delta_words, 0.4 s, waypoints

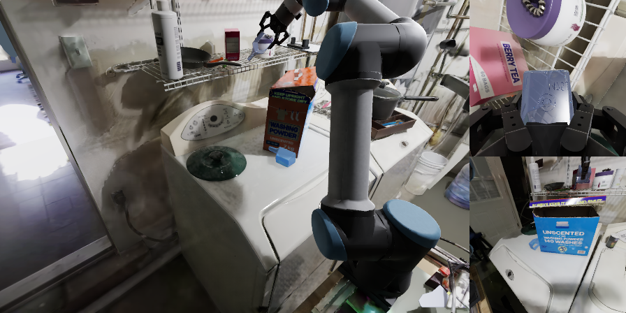R 136 152 1110, -53 79 32, 73 61 -31, 57. Camera 558, 1 57 82, 100 -2 0

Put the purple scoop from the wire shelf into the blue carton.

R right 4 up 9 near 1 tipaway 1 close 40
